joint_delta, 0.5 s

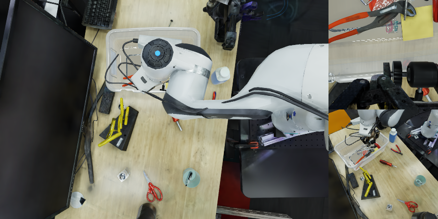R joints -8 12 -8 -119 1 133 -99, 558 -156 219, 1 -3 -100, -99 15 -2, 50. Camera 544 3 1029, 0 -5 -100, -100 2 -1

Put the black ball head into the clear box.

R416690518594548583319460
